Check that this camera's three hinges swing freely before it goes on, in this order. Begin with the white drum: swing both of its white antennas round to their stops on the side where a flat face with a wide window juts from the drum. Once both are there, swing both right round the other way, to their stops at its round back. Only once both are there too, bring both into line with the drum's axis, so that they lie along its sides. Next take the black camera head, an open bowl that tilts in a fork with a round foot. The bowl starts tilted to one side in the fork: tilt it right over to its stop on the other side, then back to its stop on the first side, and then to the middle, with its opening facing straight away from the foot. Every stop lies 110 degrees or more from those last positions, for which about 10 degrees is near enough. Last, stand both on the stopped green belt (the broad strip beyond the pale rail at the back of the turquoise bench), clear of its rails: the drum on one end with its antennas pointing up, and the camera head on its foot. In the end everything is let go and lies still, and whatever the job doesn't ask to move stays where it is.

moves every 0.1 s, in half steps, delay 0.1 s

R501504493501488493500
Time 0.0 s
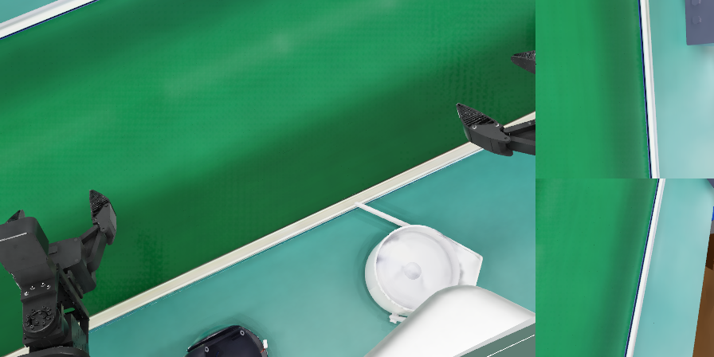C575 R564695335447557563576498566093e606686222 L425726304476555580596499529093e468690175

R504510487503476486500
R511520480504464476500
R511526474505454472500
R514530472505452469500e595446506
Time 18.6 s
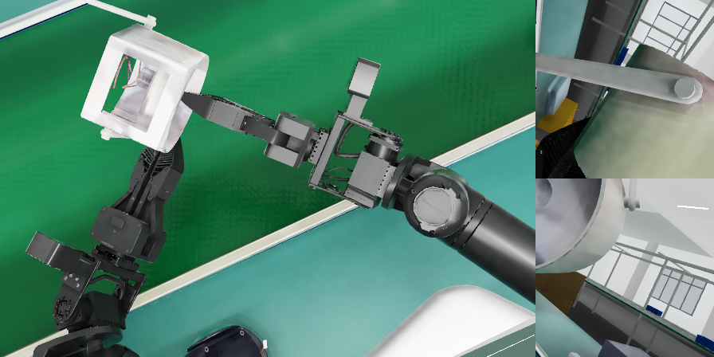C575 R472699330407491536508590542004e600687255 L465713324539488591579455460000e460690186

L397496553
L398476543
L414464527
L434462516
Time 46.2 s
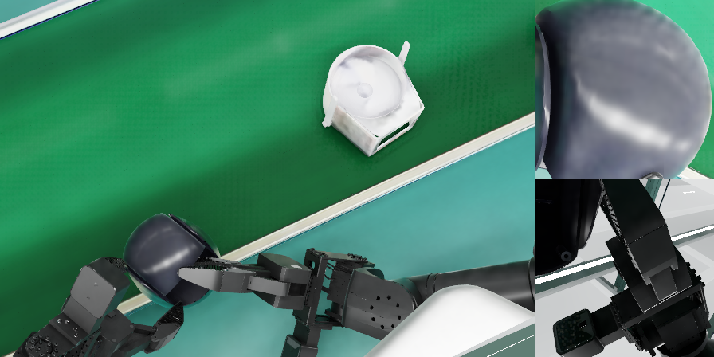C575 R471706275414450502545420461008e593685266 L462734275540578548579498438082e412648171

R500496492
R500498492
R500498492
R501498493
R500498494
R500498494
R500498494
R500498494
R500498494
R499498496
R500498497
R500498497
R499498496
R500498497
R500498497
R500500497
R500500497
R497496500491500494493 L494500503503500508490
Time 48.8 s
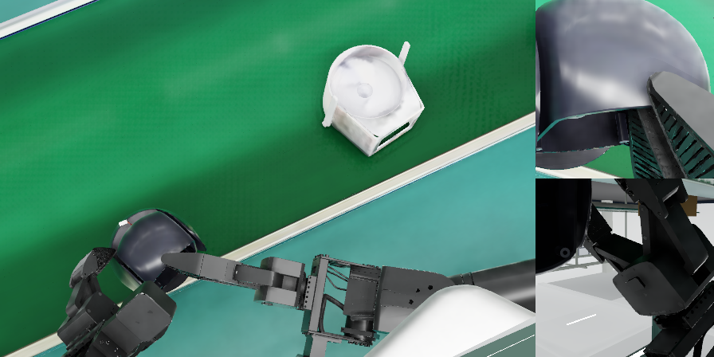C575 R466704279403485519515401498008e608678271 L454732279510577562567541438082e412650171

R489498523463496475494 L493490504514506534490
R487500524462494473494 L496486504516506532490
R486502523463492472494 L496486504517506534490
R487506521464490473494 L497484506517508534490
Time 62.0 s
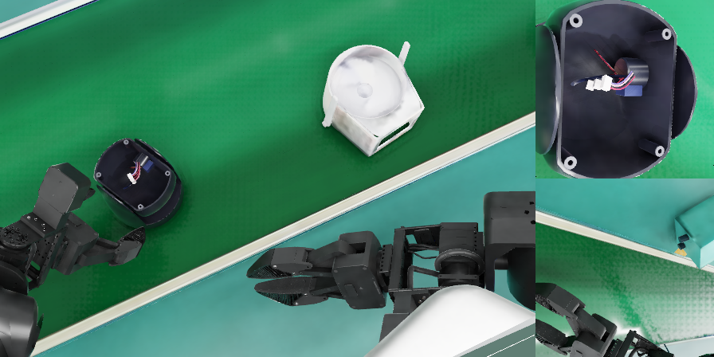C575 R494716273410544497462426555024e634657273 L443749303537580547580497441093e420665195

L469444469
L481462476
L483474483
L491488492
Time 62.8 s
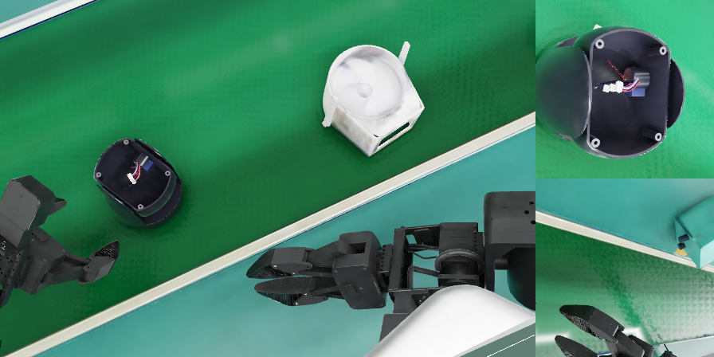C575 R494716273410544497462426555024e634657273 L437738297537580547580498441093e414657188

L496500499
L496500499
hold
hold
hold
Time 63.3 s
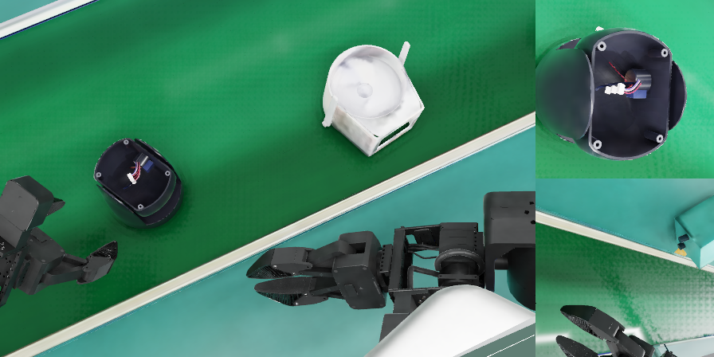C575 R494716273410544497462426555024e634657273 L437738297537580547581498441093e414657187

hold
hold
hold
hold
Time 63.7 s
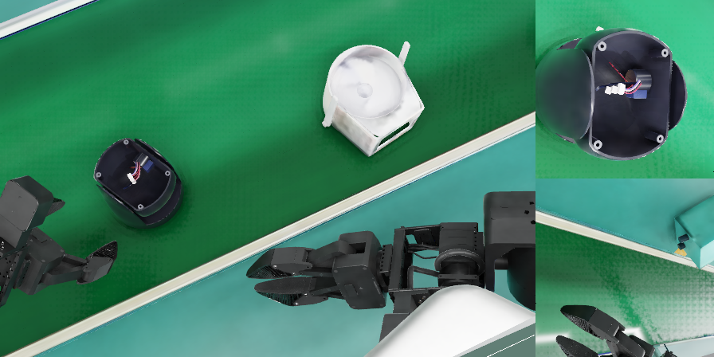C575 R494716273410544497462426555024e634657273 L437738297537580547581498441093e414657187

hold
hold
hold
hold
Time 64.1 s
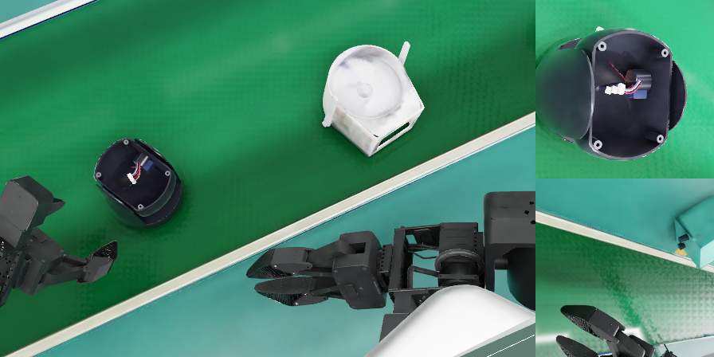C575 R494716273410544497462426555024e634657273 L437738297537580547581498441093e414657187

hold
hold
hold
hold
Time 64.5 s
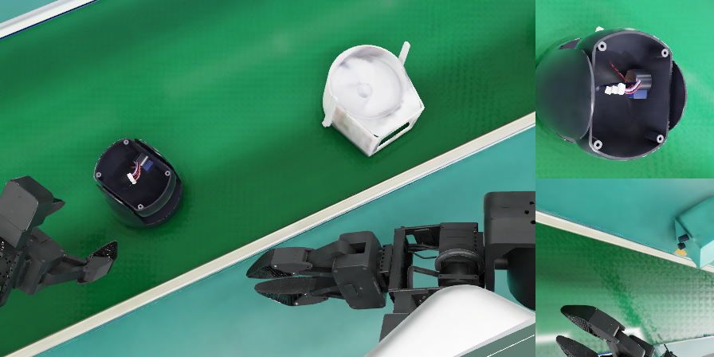C575 R494716273410544497462426555024e634657273 L437738297537580547581498441093e414657187

done
